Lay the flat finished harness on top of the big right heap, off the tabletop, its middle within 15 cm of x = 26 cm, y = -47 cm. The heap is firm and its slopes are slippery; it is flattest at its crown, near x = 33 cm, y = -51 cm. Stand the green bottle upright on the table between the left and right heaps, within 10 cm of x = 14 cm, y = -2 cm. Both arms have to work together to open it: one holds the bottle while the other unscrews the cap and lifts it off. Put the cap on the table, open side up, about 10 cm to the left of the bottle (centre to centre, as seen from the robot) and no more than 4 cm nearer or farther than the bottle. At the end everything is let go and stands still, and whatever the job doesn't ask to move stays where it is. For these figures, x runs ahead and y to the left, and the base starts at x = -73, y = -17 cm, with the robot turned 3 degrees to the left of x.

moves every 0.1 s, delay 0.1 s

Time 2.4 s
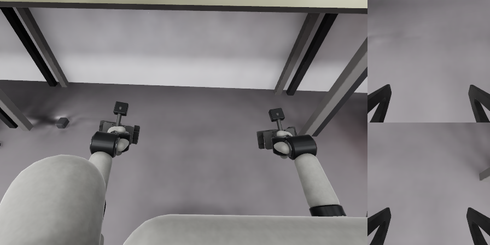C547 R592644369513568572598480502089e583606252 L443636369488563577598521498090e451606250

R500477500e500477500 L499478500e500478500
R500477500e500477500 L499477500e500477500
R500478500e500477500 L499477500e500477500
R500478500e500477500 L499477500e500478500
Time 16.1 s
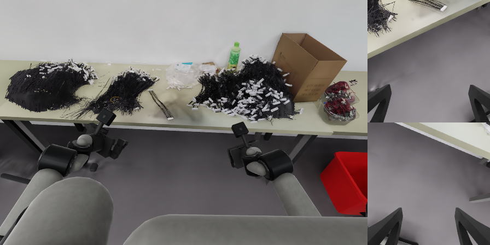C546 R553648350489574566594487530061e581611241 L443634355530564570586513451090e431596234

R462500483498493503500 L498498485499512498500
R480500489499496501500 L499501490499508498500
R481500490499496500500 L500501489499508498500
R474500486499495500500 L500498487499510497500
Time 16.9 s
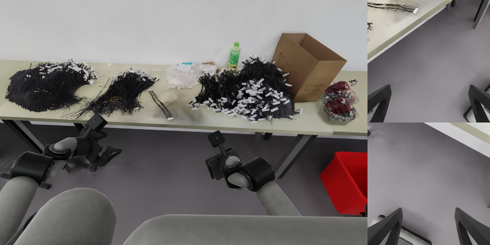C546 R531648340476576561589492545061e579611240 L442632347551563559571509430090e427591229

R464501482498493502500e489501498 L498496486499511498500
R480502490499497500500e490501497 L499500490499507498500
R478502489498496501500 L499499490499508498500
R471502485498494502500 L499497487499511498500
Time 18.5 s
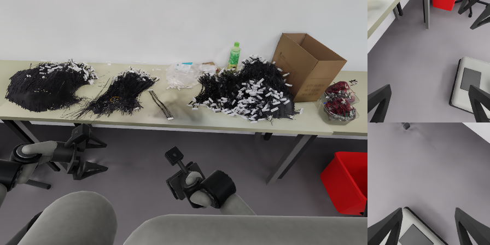C546 R496650324459578548576500565061e569612241 L441629330576560525531501405090e423586230

R493500497 L499496496500504499500e493490502
R492500496499499500500e493500497 L500496493500506499500e492488503
R490499495499498500500 L499497491500507499500
R491498496 L498500492499505499500
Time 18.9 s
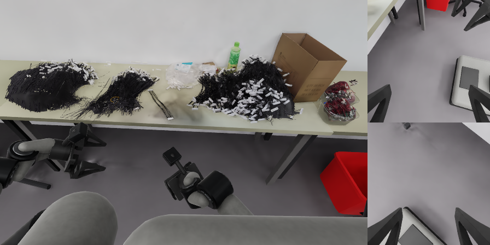C546 R495650324459578548575499566061e568612241 L441627330578559521524502403090e421584231

R494500496 L498499494499504499500
R497500498 L500498495499504499500
R497499499 L500499496e494490502
R497499499 L500499498e495491501
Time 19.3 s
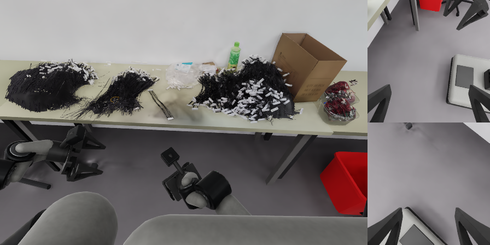C546 R494650323458578547575500567061e568612241 L440627327580558516519501402090e421583231

R498500498
R498499498 L499500499
R498499499
hold
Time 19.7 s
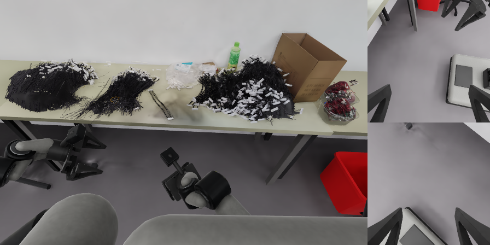C546 R493650323458578547575500567061e567612241 L440627327580558515518500402090e419581232

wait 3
B505501500
B510502500
B515503501
B518503501
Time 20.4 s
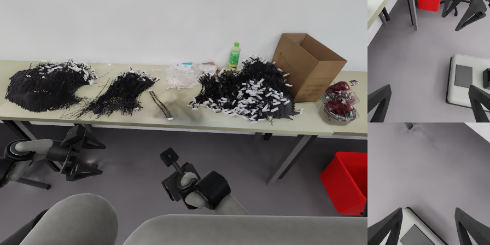C546 R488649323458578547574500567061e562612242 L435626328580558515518500402090e414580233

B519504501
B519504501
B519504501
B519504501
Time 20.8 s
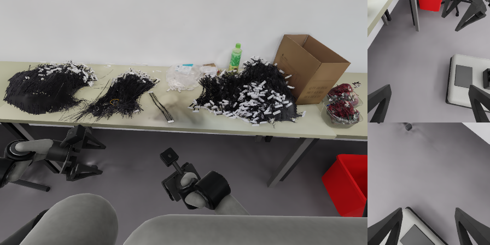C546 R485643328458578547575500566061e559606245 L432620332580558514517500402090e411574237

B519504501
B519504501
B519504501
B519504501
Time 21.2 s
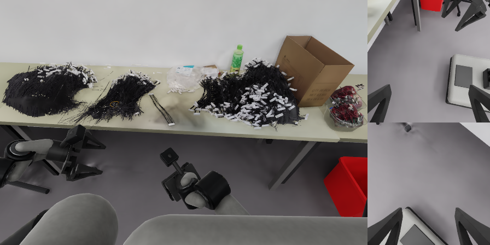C546 R494643322458578546574500567061e569605241 L441620326580558515519500402090e421574231

B518503501
B518503501
B518504501
B519504501
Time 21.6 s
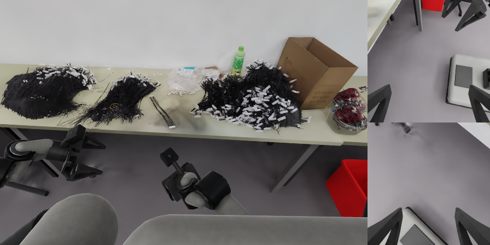C546 R490649322457578546574500567061e565612241 L437626326580558516519500402090e417580231

B519504501
B519504501
B519504501
B519504501
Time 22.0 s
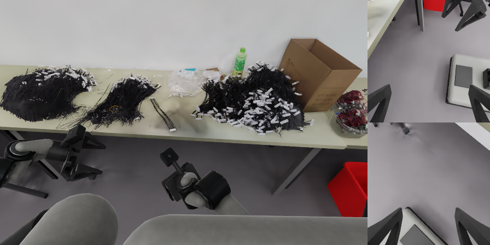C546 R488647324458578547574500567061e562609242 L435624328580558515518500402090e414578233

B519504501
B519504500
B519504501
B519504501
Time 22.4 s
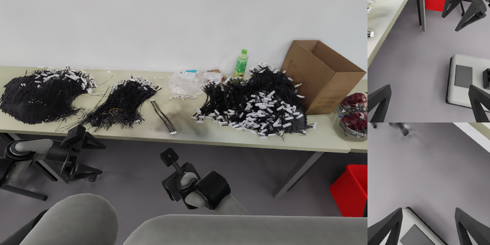C546 R491651323458578547575500566061e564613241 L438628328580558514517500401090e416582233

B519504501
B519504501
B519504501
B519504501
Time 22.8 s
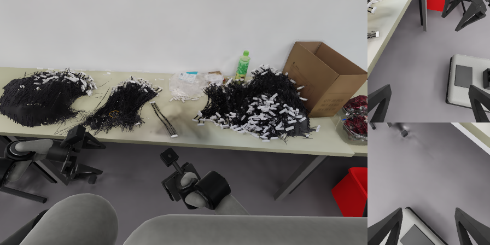C546 R490649325458578547574500567061e564612243 L438626329580558515518500402090e417580234

B519503501
B519503501
B519503501
B519504501
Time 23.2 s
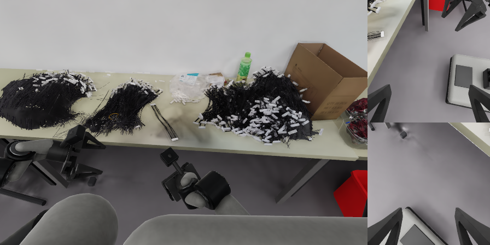C546 R487647325458578547574500567061e561610243 L434624329580558515518500402090e413578234

B519504501
B519504501
B519504501
B519504501
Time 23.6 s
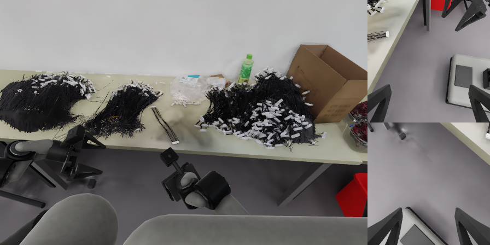C546 R487647324458578547575500567061e561610243 L434624329580558515518500402090e413578234

B518504501
B518504501
B518504501
B519504501
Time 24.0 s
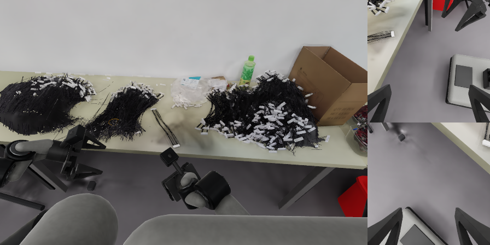C546 R491647326458578547575500566061e565609244 L439624331580558514518500402090e417577236

B519504500
B519504501
B519504501
B519504501
